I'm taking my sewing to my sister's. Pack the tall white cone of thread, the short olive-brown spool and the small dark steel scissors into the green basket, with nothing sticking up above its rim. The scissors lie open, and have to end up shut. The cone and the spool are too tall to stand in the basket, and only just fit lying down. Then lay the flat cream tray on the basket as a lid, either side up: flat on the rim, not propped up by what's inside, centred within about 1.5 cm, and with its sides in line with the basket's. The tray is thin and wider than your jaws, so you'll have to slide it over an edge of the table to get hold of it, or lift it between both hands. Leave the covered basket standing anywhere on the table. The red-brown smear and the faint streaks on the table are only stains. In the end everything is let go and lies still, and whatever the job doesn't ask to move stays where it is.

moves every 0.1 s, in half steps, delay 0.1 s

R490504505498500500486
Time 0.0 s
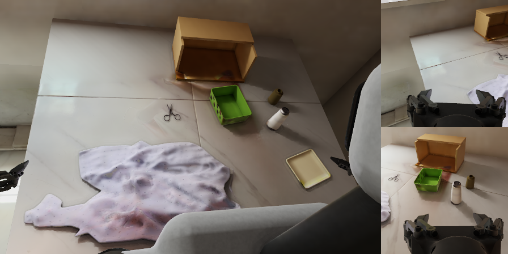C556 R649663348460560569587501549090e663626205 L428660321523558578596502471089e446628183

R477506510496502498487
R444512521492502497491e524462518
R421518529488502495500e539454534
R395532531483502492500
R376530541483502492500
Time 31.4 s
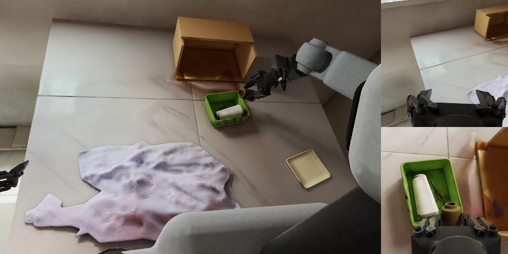C556 R589695417473594522488475596039e658592329 L428660321523558578596502471089e446628183

R400502477497464446490
R411500484496470451490
R423500489498476460490
R446498497500482472490e405490528
R464500499502488482490
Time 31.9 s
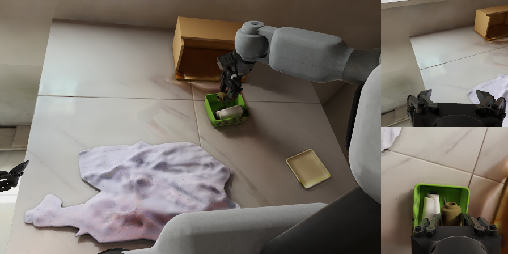C556 R570696411509599514459491591039e627581344 L428660321523558578596502471089e446628183

R480500502501494492490
R488498503
R495500506
R497500506
R496498504
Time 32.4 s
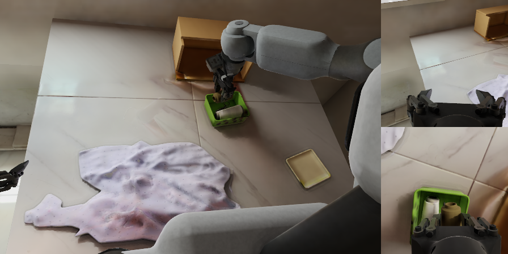C556 R567696411514598514455494589039e620581346 L428660321523558578596502471089e446628183

R496498504
R494498501
hold
hold
hold
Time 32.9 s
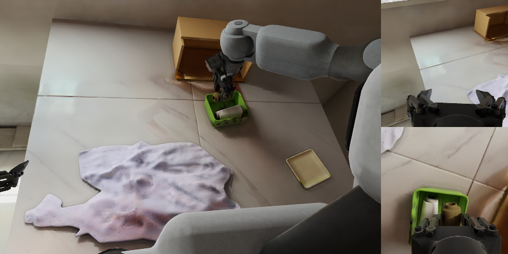C556 R567696411514598515455493589039e619582346 L428660321523558578596502471089e446628183

hold
R498508502
R494518501
R494540501
R496556502
R500558498
R502552498
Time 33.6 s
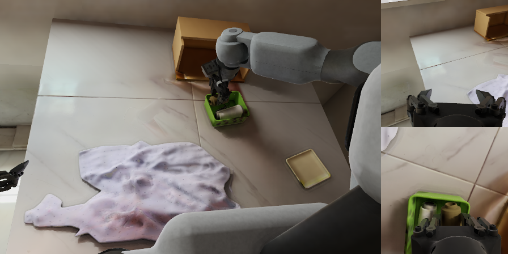C556 R566704411514598515454493589039e618586348 L428660321523558578596502471089e446628183

R502538500
R502528500
R502514502
R502504502
R502500504
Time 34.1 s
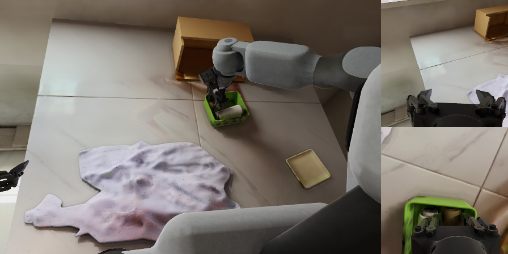C556 R566711411514598514455494589039e617590349 L428660321523558578596502471089e446628183

R502500504
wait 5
R500500500502502500514 L512502505500502500470
R500498500500502500506 L521504512500504500470
R499488494 L550508528498508502479e475460510
R496476496 L573510541496512502495e462448519
